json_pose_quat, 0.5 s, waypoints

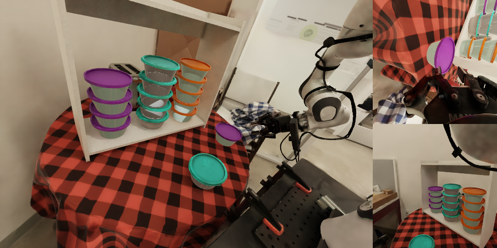R 410 -300 123, 67 45 -59, 47 35 81, 44. Camera 178 415 494, 57 -61 -56, -59 -77 24
{"arm": {"position": [0.410, -0.300, 0.123], "rotation": [0.221, 0.408, 0.792, 0.397], "gripper": 0.044}}

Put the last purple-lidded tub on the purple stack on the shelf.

{"arm": {"position": [0.400, -0.306, 0.108], "rotation": [0.202, 0.397, 0.799, 0.404]}}
